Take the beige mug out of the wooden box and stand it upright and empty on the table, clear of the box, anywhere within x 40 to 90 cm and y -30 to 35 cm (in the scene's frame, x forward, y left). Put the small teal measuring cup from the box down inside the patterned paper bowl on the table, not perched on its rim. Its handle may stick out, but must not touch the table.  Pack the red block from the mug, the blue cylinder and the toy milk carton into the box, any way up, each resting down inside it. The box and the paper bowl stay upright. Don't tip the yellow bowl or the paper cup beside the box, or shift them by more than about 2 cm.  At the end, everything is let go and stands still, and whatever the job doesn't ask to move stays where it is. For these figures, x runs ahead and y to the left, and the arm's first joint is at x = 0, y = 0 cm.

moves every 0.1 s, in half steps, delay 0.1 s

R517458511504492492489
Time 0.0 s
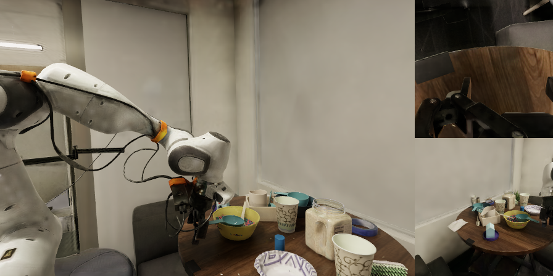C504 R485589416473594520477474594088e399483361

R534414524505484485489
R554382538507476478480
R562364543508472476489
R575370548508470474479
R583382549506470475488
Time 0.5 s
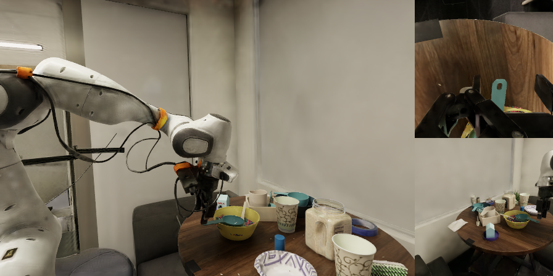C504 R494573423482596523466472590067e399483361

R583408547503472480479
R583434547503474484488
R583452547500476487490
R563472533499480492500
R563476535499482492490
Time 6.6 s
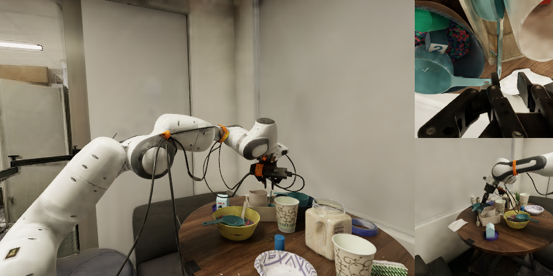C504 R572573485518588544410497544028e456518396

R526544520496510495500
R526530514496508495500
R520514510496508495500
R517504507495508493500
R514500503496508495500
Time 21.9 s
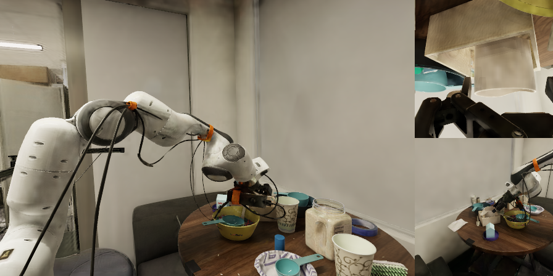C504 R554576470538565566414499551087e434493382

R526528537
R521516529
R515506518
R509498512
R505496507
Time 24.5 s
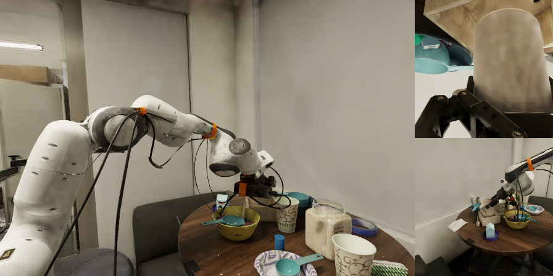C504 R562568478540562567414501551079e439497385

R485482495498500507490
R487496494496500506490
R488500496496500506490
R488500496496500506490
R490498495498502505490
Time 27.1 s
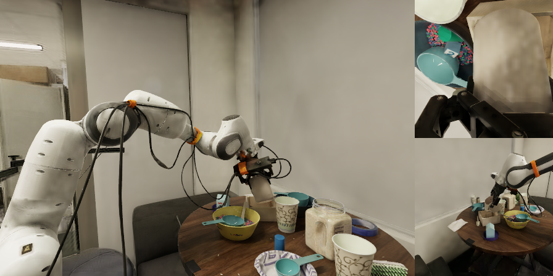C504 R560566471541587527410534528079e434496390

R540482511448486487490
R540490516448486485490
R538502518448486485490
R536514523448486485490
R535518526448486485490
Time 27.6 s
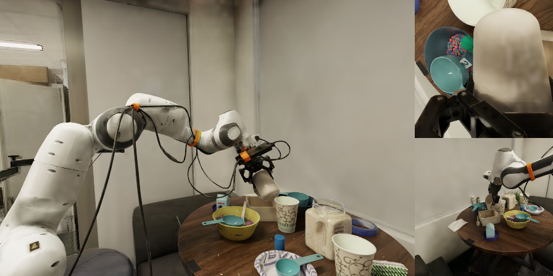C504 R563563467547588501412547506079e435500397

R532518529448484485490
R527516533448484485490
R522518537446482485490
R518520538446482485490
R515532541445480488490
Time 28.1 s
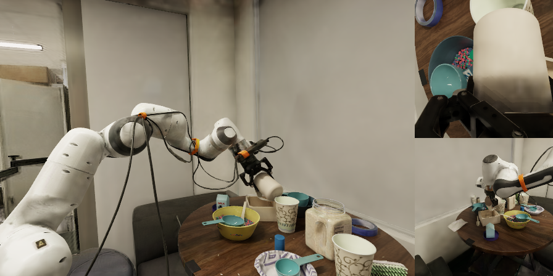C504 R565566467555580476416552483079e437507406

R513542542443480489490
R511548543443480489490
R511548543443480489490
R510542539443478489490
R511536536441478489490
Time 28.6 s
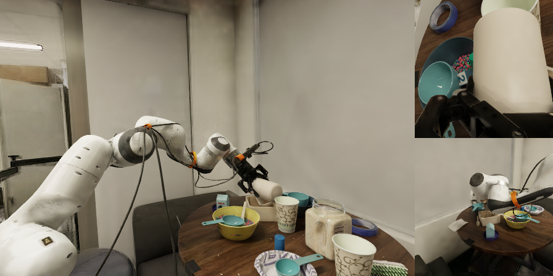C504 R565572469563563456423549459079e437515416

R508528535441480489490
R506522534442480491490
R503518537449482493490
R501514538456484495490
R499510539462486495490
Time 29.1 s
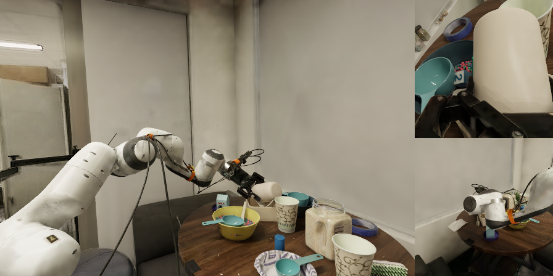C504 R565575470571543445430538440079e435523423

R496506537464488496490
R495504538464488496490
R493504539465488498490
R492504537465488498490
R492504537465488498490
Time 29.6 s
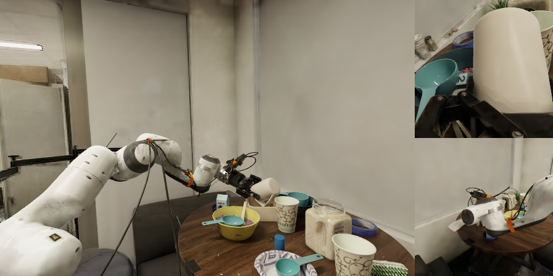C504 R565573472576527441436527429079e433527427

R489502536463488496490
R489504534463488498490
R489510529472490499490
R490518525482494502490
R491512522504500505490
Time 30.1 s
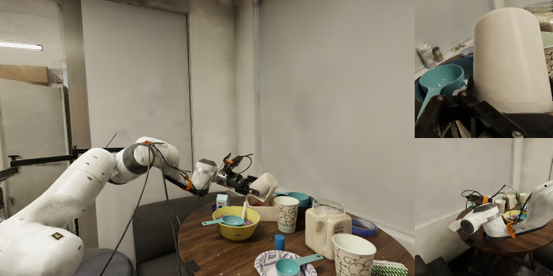C504 R564570474580514441440518422079e431530430

R492506520521506505490
R493500522538510505490
R493500522550512508490
R492502520557512509490
R488506521558514509490
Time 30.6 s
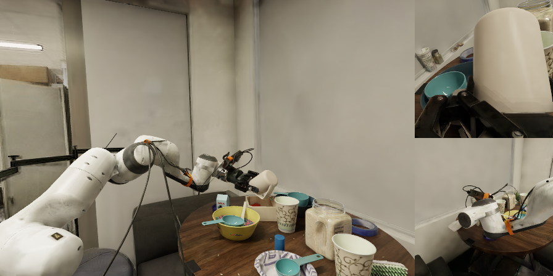C504 R564566474578518440437527427079e431530429

R478510521559514511490
R468514522559512511490
R455514523559512511490
R445514524559512511490
R433516520561512510490
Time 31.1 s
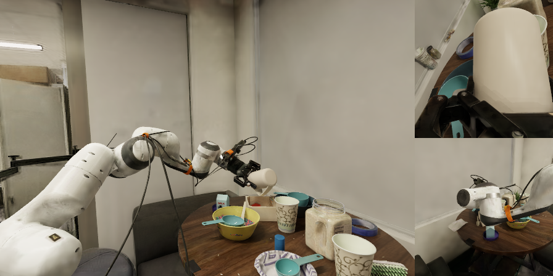C504 R561561473571540442431551449079e432523424

R424516519561510510490
R415524518561510510490
R406530517561508510490
R395536516561508510490
R390540514561508510490
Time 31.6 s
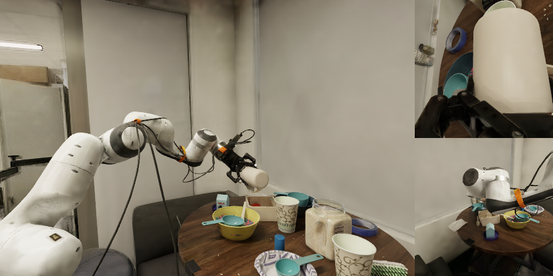C504 R553558473567556450427564474079e428511417

R383540512561508510490
R381538511561508510490
R376536511561508510490
R376534511561506510490
R376534511561506510490
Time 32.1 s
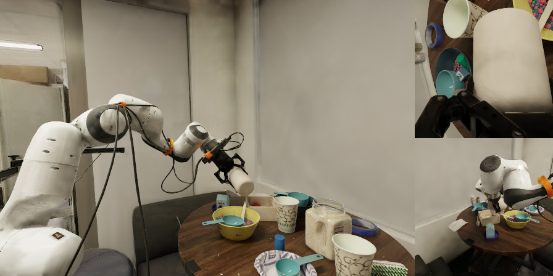C504 R537561471563571468427568507079e420496401

R377532508560508508490
R379530507560508508490
R384526508560508506490
R392522507559508504490
R398516507558510502490
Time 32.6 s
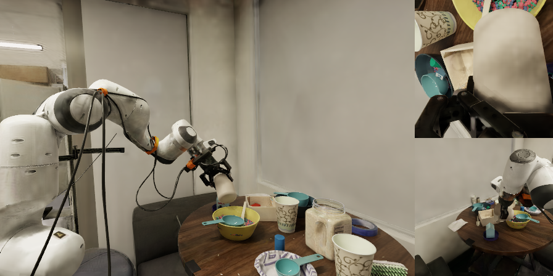C504 R520566471559580490428558537079e413487383

R407518506558510501490
R417520506553508500490
R437514508540504500490
R450512508539504501490
R461506510538506499490
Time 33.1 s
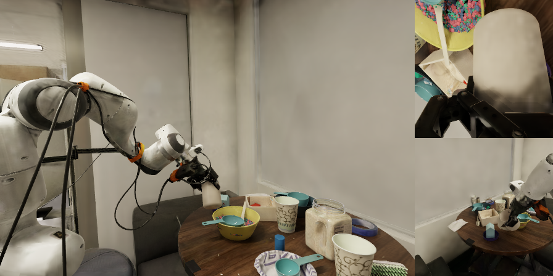C504 R507571470559581509431544558079e409484368

R469504509536506500490
R477498508525504499490
R482496509525504499490
R485494512529504498490
R486496514533506497490
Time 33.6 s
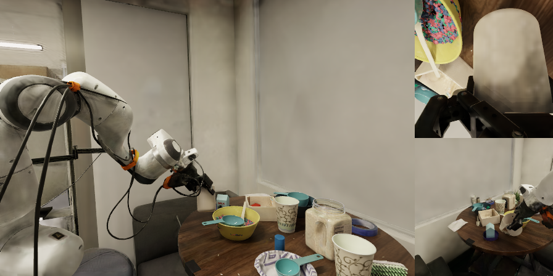C504 R501574469559578521435530569079e407484362

R489494510526504497490
R491494512533506499490
R494492513540508498490
R498494511548512498490
R500496511551514499490
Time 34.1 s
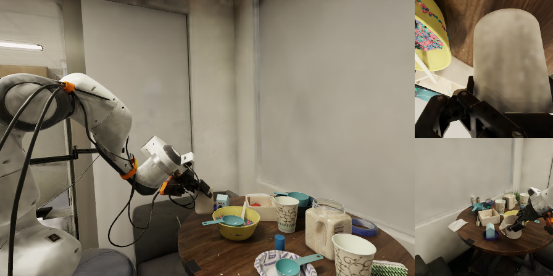C504 R499576470561571534439515578079e406483360

R500494513539510501490
R501492515524504502490
R504492518511500502490
R506490521
R507490521
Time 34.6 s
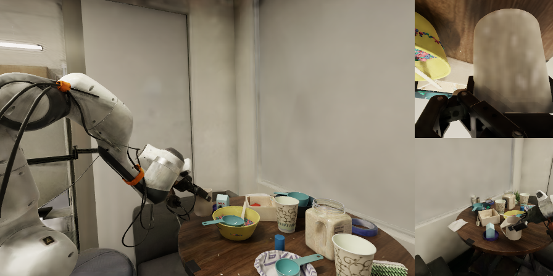C504 R498576469563565542444500583079e405483360

R507490521
R509492518
R510494516
R508500510
R506502506
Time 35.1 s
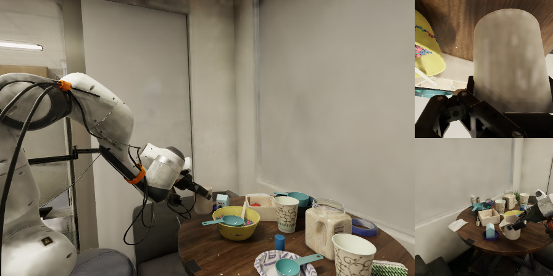C504 R498575471563564544443500582079e405483361

R503502503
hold
hold
hold
R497498497
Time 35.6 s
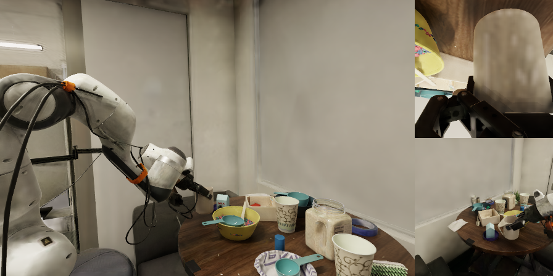C504 R499575472563564544443500582079e406483363

R497498497
R497498497
R497498497
R497498497
R497498497
R497498497
R497498497
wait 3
R497502497
R497502497
hold
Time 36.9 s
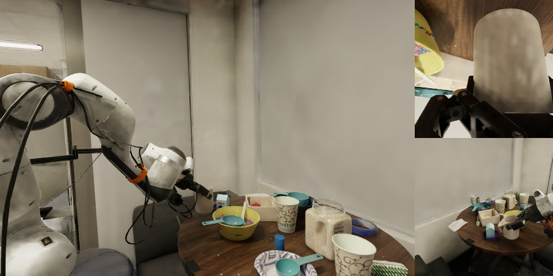C504 R499575472563564544443499582079e406483362

hold
hold
hold
hold
R502518499
R502534499
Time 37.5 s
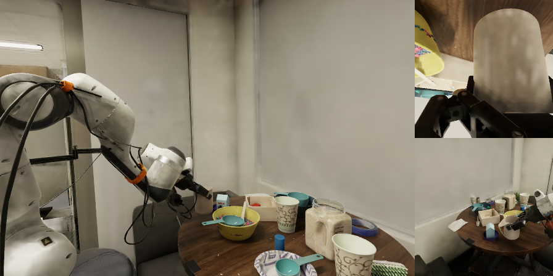C504 R499575471563564544443499582079e406483362

R502542499
R505544502
R508540505
R509532507
R512522509
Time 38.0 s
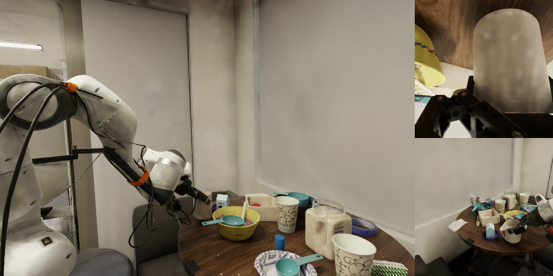C504 R497581470563565544442501582079e407483363

R513512512
R513506512
R514504514
R514504514
R514504514
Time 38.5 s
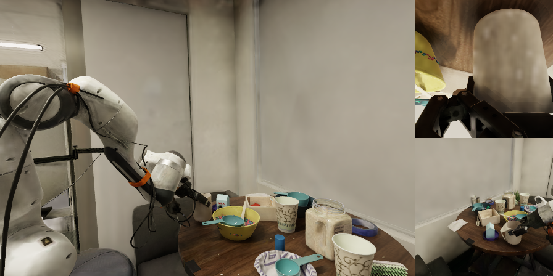C504 R497582469563565543443500582079e407484364

R513504512502502499514
R508504510502502499510
R505504507502502499510
R501502504502500499505
R480470486
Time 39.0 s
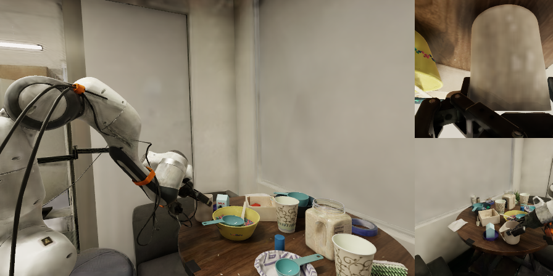C504 R499582471563564544443500582088e408484366

R459440468
R455402463498500501500
R453376457496496501500
R468372458491492503493
R474404458487490505493
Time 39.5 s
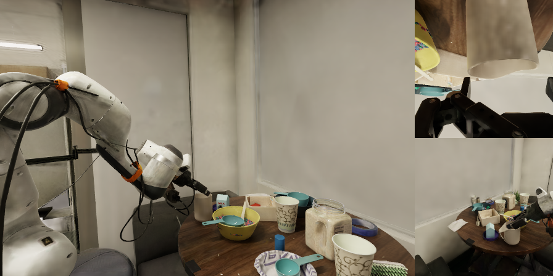C504 R497569472563564545443498582088e404484358

R482406468482484509494
R500406483474474518500
R518394498470466522500
R538414516468460524493
R553442534469458526494
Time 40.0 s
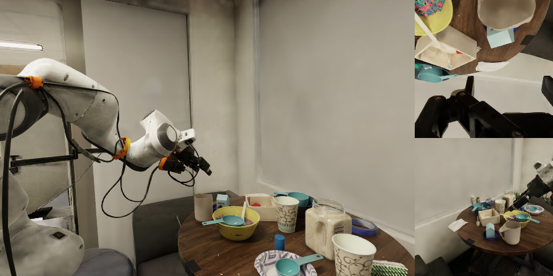C504 R498550470556571543437502578081e403485345

R544476535473464520495
R545518543474468518500
R543548548476470515500
R544566550476470517500
R542576546476470515500
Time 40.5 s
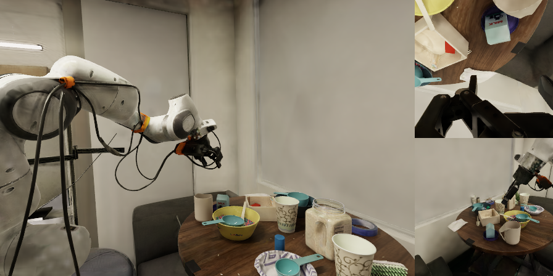C504 R508546476535584540422503562075e413485355

R539580543476470515500
R534578541478470514500
R527558533482476509500
R525552529484478508500
R517546524486480507500
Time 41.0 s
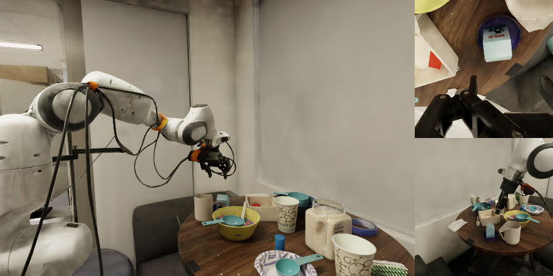C504 R513559482522591534414502551075e413486377

R517544517489482510500
R517540511493484509500
R514534510495486508500
R510528509496488508500
R505524509499488509500
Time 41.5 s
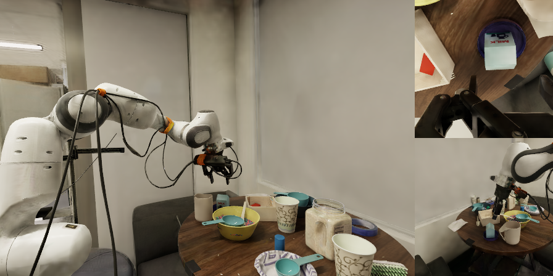C504 R516567485517595527410504544075e412490393

R503520509499488509500
R505520507502488510500
R505520507502488510500
R502516506502490510500
R501512504503492508500
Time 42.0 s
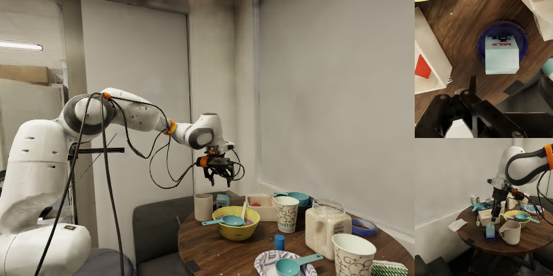C504 R517571486514596524409503541075e413492398

R499506504505494507500
R497504503505494507500
R497502503507494508500
R496502501507494508500
R498502501505494507500
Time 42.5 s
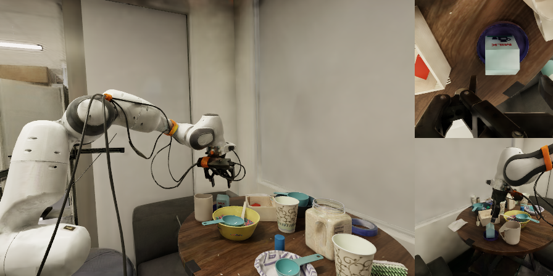C504 R517571487513596524408502540075e414493399

hold
hold
hold
hold
hold
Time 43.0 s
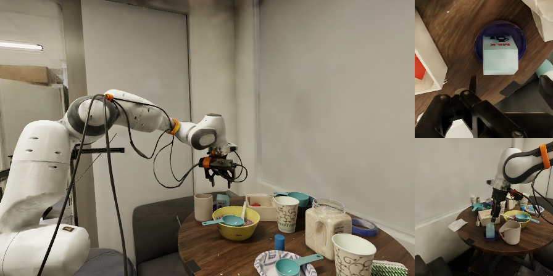C504 R517572487510596526407499537075e415493399

hold
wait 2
R506530504
R509558512500498500500
R509560514
R514566514
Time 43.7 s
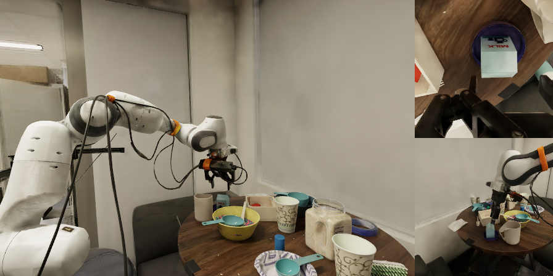C504 R516575488508596526407498537075e415494401

R515566518501498496500
R512554517
R511544513
R509524507
R508510504
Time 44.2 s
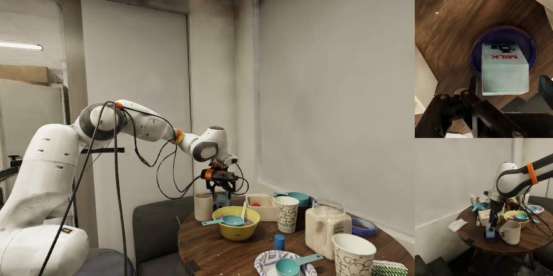C504 R517586490508597525407498536075e417498407

R507500502
R505496502
R505496502
hold
R498498501504500499460
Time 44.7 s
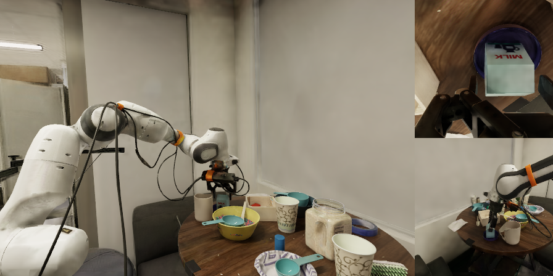C504 R518587491509596525407499536075e417499407

R496500499502500499460
R495500498503500501460
R494500496501500502460
R494498496501500502460
R494498496501500502460
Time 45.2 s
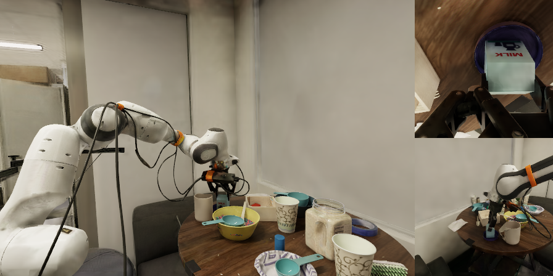C504 R519587491510596526407500536051e417498407

R501470496500502500460
R507442495500506500460
R528414488500516500490
R548394481498526501490
R568400471494530502490
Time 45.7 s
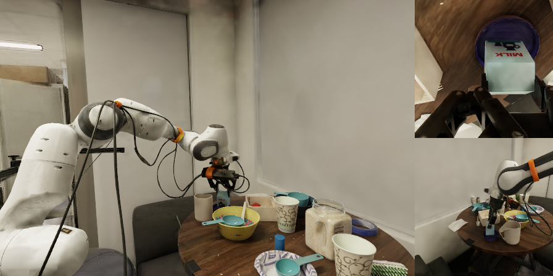C504 R520580491510595529408498538051e418497405

R582416468492532501490
R585436470489532500490
R592460471487534498490
R597476476485534499490
R601488481485534499490
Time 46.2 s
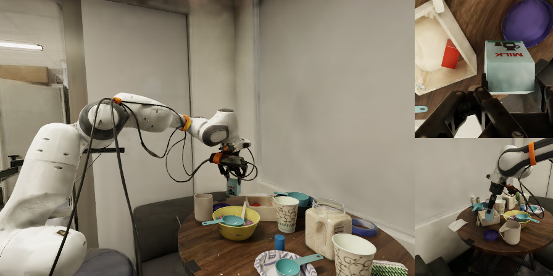C504 R533565485513595530415495553051e422498403

R605500484487534498490
R604506488489534500490
R597512493489532500490
R573512501490524502490
R561516506492520501490
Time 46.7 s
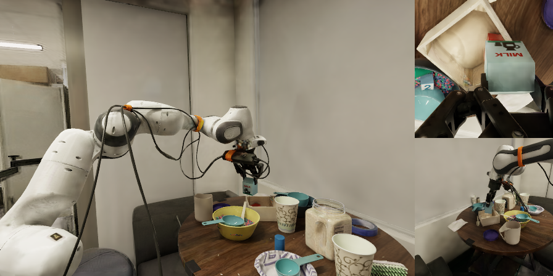C504 R551564478519595524426497567051e431504408

R550518510492518501490
R544520510492518503490
R538520510492516503490
R533520509492514503490
R527518511494512502490
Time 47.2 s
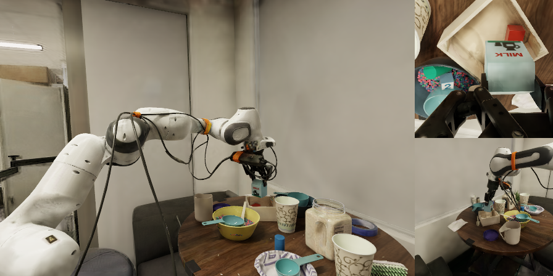C504 R559566476520595522432498573051e437510410

R522516513494512502490
R517516513494512502490
R517516513492512503490
R512516515492510503490
R508516516492508503490
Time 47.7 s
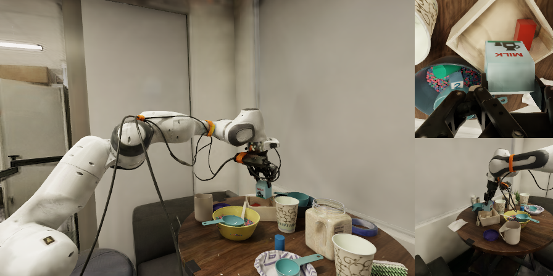C504 R564566474522595521436498576051e440513410

R502516518494506502490
R500514517494504502490
R498512518494504502490
R498512518494504502490
R499510515494504502490
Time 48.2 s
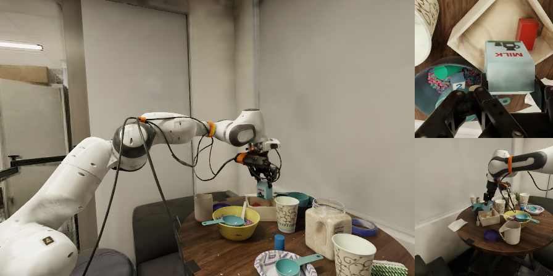C504 R564568475521596520437498577051e442514411

R502504512
R505498507
R504492501
R503492497
R503494497
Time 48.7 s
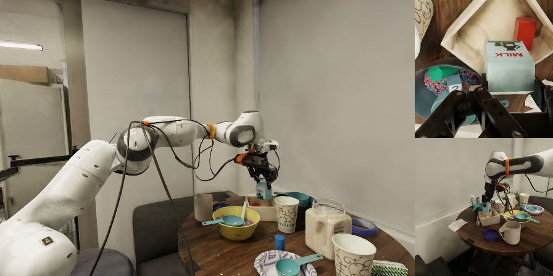C504 R564569477521596517438499578051e443517413

hold
hold
hold
hold
hold
